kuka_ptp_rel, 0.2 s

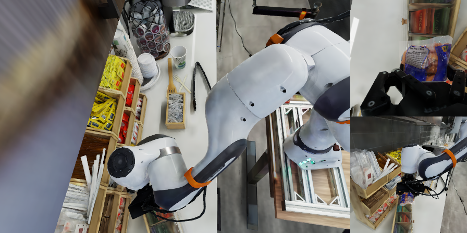R joints 14 23 11 -106 -8 129 89, 587 253 146, 1 -1 -100, 88 48 0, 81. Camera 393 352 932, 17 -44 -88, -98 -14 -12

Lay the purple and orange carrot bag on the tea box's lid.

PTP_REL {A1 0.32, A2 0.73, A3 0.08, A4 1.11, A5 -0.09, A6 -0.30, A7 0.21}
GRIP(40.9)
